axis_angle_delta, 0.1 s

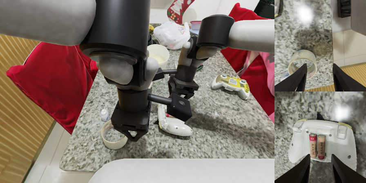R 362 -71 81, -31 16 -94, 95 2 -31, 32. L 224 63 142, -14 -3 -99, -98 17 13, 39. Base. Camera 64 60 440, 70 0 -72, 0 -100 0

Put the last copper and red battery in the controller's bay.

right position: 0.3 0.0 2.1; rotation: -0.22 -0.97 0.06 0.9; gripper: 4.0
left gripper: 4.0
base: 0.0 0.0 0.0
